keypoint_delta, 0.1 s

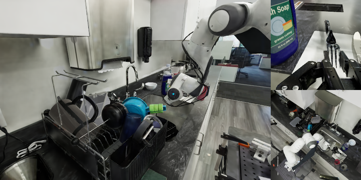R 351 398 999, 38 34 86, 91 1 -41, 24. Camera 437, 0 34 94, 100 1 0

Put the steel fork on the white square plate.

R497511495481510503514509490
